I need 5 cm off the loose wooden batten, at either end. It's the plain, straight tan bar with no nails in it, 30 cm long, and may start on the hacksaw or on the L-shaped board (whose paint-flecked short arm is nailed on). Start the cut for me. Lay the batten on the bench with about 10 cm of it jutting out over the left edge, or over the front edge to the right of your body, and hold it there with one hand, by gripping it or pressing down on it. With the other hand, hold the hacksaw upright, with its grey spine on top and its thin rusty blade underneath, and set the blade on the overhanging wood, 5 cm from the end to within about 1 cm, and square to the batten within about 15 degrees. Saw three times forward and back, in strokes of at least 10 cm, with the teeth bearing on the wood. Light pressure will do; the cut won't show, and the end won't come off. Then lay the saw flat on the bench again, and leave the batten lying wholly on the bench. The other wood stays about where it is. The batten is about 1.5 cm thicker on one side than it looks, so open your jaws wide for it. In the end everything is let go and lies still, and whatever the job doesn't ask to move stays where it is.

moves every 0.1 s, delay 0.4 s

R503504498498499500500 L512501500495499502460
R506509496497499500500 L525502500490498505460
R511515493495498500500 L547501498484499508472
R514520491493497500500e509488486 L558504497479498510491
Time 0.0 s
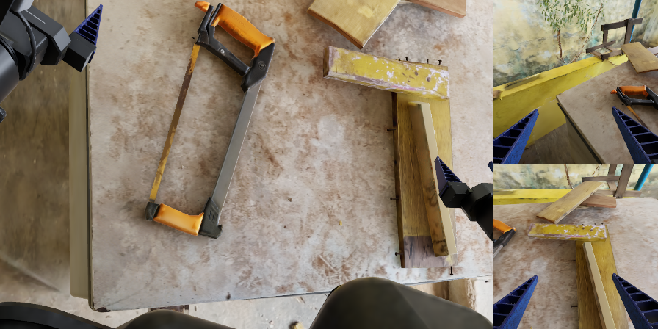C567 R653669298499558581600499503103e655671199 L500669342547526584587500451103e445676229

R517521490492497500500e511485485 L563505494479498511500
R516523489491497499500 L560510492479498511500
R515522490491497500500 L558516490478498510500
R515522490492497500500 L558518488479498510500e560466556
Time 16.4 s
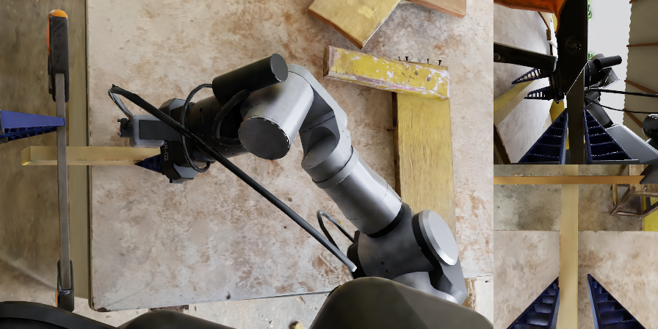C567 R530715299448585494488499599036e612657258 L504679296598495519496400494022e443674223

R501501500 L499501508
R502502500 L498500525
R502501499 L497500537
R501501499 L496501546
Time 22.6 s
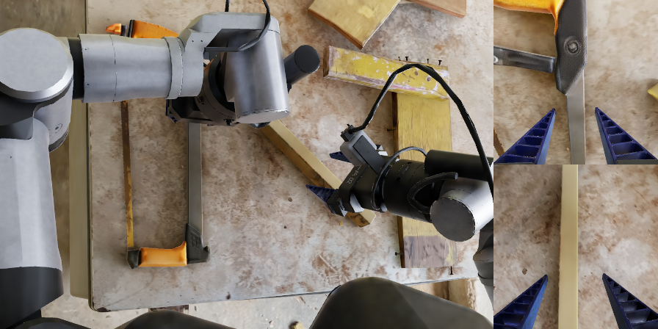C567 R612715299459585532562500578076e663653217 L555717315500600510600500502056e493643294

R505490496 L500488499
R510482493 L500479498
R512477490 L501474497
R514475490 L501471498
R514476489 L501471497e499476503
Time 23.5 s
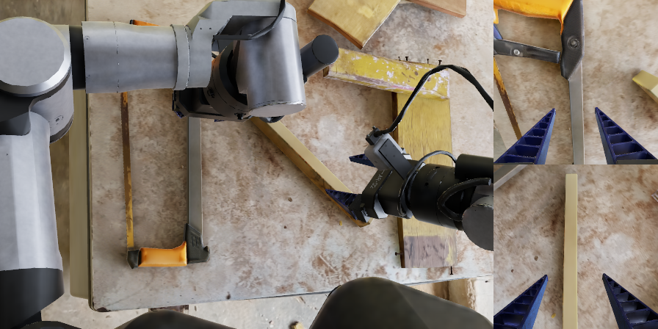C567 R617704295458585532562500578076e666646213 L554706314500600509600500502056e493638294

R501502498
R501502499
R501501499
hold
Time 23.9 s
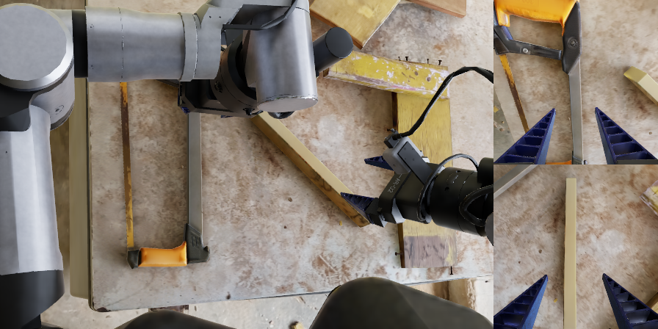C567 R619699293459585533562500578076e668642211 L555700314500599510600500502056e493632295

hold
hold
hold
hold
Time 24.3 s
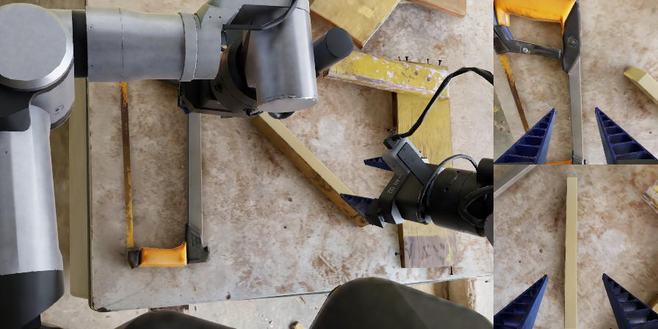C567 R619699293459585532562500578076e668642211 L555700313500600510600500502056e493632295

hold
hold
hold
hold
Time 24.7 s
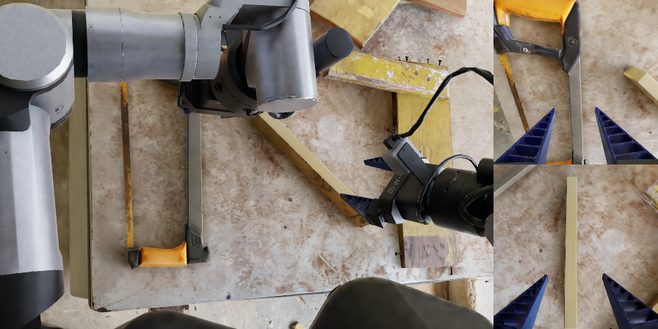C567 R619699293459585532562500578076e668642211 L555700313500600510600500502056e493632295

hold
hold
hold
hold
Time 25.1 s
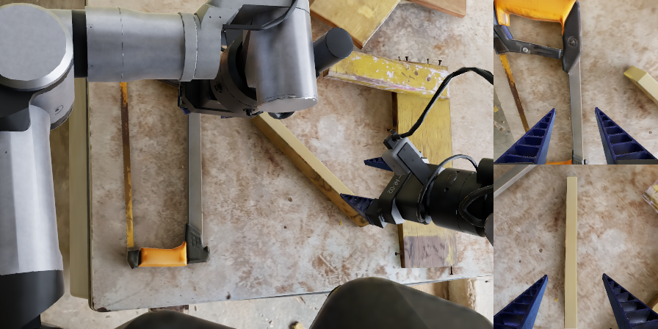C567 R619699293459585532562500578076e668642211 L555700313500600510600500502056e493632295

done
